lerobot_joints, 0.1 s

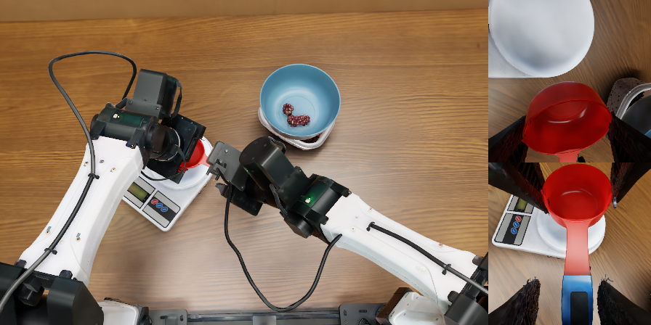R joints 47 86 53 -15 -5 -15, 272 59 151, 41 57 -71, 87 -47 13, 44. L joints -15 89 72 -56 11 -76, 321 134 161, 23 -25 -94, 83 -46 33, 61. Camera 31 28 897, 34 0 -94, -3 -100 -1
{"right_j1.pos": 46.8, "right_j2.pos": 86.0, "right_j3.pos": 53.3, "right_j4.pos": -14.6, "right_j5.pos": -5.5, "right_j6.pos": -14.7, "right_grip.pos": 49, "left_j1.pos": -14.6, "left_j2.pos": 89.1, "left_j3.pos": 72.1, "left_j4.pos": -55.8, "left_j5.pos": 10.7, "left_j6.pos": -76.3, "left_grip.pos": 69}

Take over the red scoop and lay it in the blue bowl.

{"right_j1.pos": 46.7, "right_j2.pos": 87.0, "right_j3.pos": 54.2, "right_j4.pos": -14.5, "right_j5.pos": -4.5, "right_j6.pos": -13.7, "right_grip.pos": 51, "left_j1.pos": -14.6, "left_j2.pos": 89.1, "left_j3.pos": 72.1, "left_j4.pos": -55.8, "left_j5.pos": 10.7, "left_j6.pos": -76.3, "left_grip.pos": 57}
